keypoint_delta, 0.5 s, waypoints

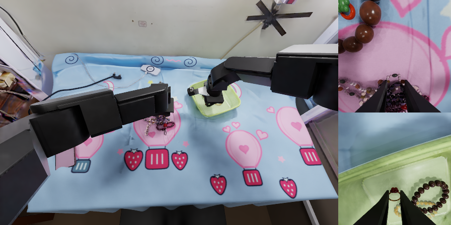R 179 570 369, 0 100 1, -1 -1 100, 17. L -32 586 316, 0 100 0, 100 0 1, 26. Base. Camera 599, 0 87 49, 100 0 0

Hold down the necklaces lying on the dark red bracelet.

R498502499500500487500500510 L500501501473500499526500499 B500500500
